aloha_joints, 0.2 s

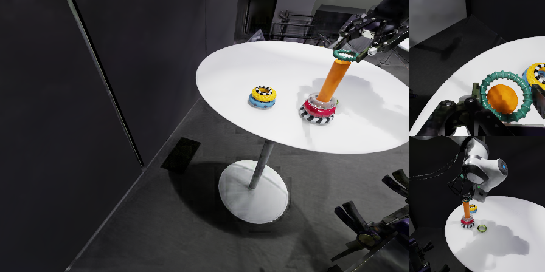R joints -22 17 2 -114 47 104 49, 549 -10 212, 0 77 -64, 100 0 -1, 64. Camera 272 544 403, 63 -30 -72, -43 -90 0
[-0.385, 0.290, 0.042, -1.992, 0.821, 1.811, 0.847, 0.72]

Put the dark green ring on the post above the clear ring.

[-0.385, 0.327, 0.044, -1.995, 0.828, 1.841, 0.817, 0.27]
